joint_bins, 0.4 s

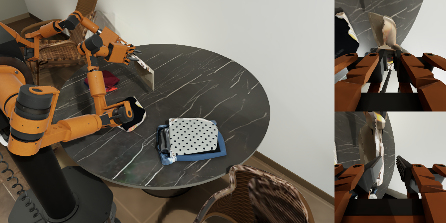R joints 149 -104 -132 -83 -8 88 -44, 622 16 333, 87 8 -49, 50 -6 87, 32. L joints -126 -75 138 -103 -35 62 -127, 642 94 295, 50 -61 -61, 73 -7 68, 9. Camera -84 -955 1053, 50 54 -68, 73 -68 0

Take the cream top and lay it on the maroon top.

128 128 132 121 130 137 125 119 128 128 128 128 128 128 128 0
